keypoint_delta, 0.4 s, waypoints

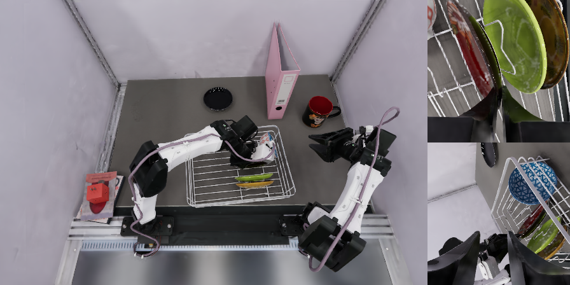R 322 714 395, -39 51 77, 21 86 -46, 36. L 90 834 357, 51 84 -16, -22 -5 -98, 7. Camera 964, -3 88 48, 100 3 0

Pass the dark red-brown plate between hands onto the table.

R455489511468490485479499488 L500481492502499507499499494
